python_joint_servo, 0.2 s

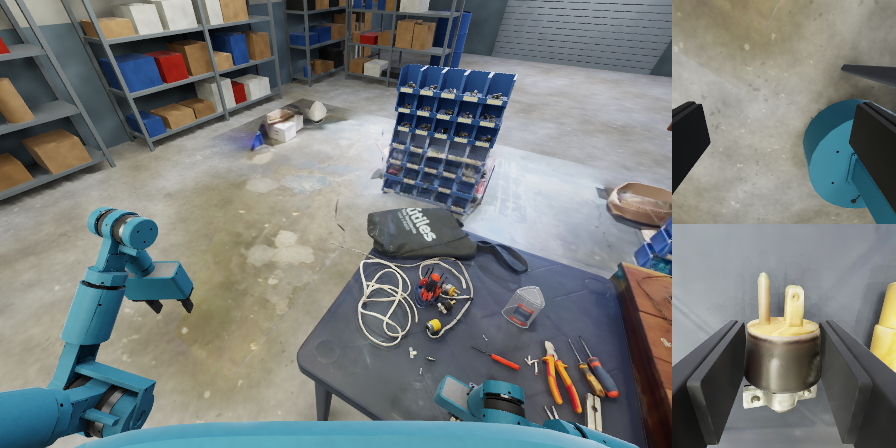R joints 112 -72 20 115 15 -107 -75, 281 -291 35, 18 -11 -98, -54 -84 -1, 34. L joints -116 -88 106 -107 -12 129 -21, 478 415 181, 5 -2 -100, 0 -100 2, 72. Torso joints 197. Base. Camera 59 2 823, 75 0 -66, 0 -100 0
right.servo_j([1.951, -1.262, 0.349, 1.999, 0.267, -1.868, -1.304])
right.gripper.move(0.034)
left.servo_j([-2.029, -1.533, 1.845, -1.874, -0.208, 2.245, -0.372])
left.gripper.move(0.072)
torso.move(0.197)
base.move(0.000, 0.000, 0.000)

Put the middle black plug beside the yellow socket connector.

right.servo_j([1.949, -1.262, 0.349, 1.998, 0.266, -1.862, -1.304])
right.gripper.move(0.000)
